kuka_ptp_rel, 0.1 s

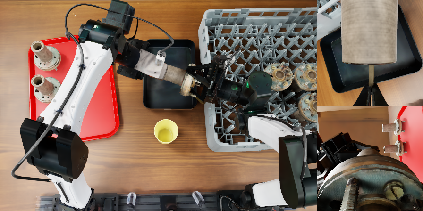R joints 5 94 33 59 -63 89, 340 -64 214, 36 93 -2, -5 -1 -100, 93. L joints -17 111 104 -68 26 95, 380 46 207, 10 -49 -87, -88 37 -31, 4. Camera 42 30 909, 30 -1 -95, -3 -100 0

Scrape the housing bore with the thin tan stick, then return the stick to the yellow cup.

R: GRIP(52.7)
L: PTP_REL {A1 -0.09, A2 0.04, A3 0.23, A4 -0.12, A5 -0.07, A6 -0.23}
L: GRIP(0.0)
